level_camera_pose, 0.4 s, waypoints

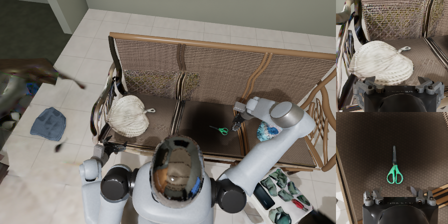R 452 1182 568, -13 99 5, 38 0 92, 69. L -264 1132 457, 28 57 77, 94 -2 -33, 102. Camera 1285, 2 87 49, 100 -2 0
R613795392487599505538500592069 L434783364528557577594498467102

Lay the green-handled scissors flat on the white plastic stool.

R609815394487599505537500593070
